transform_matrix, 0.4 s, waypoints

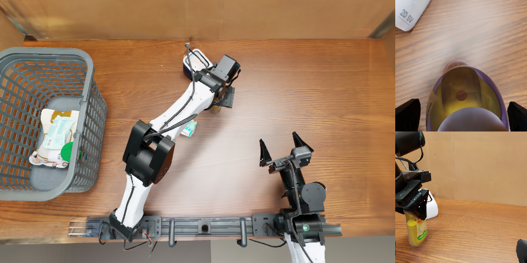R 242 -212 199, 98 20 0, 20 -98 1, 98. L 432 -46 104, 34 -13 -93, -20 -98 7, 69. Camera 29 34 896, 33 -1 -95, -2 -100 0
right matrix: 0.000 0.197 0.980 0.242 0.007 -0.980 0.197 -0.212 1.000 0.007 -0.001 0.199; gripper: 0.098
left matrix: 0.919 -0.203 0.337 0.432 -0.166 -0.977 -0.135 -0.046 0.357 0.068 -0.932 0.104; gripper: 0.069

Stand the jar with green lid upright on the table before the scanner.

right matrix: -0.002 0.197 0.980 0.242 0.007 -0.980 0.197 -0.212 1.000 0.007 0.000 0.200
left matrix: 0.927 -0.186 0.326 0.407 -0.153 -0.980 -0.125 -0.029 0.343 0.066 -0.937 0.189; gripper: 0.070
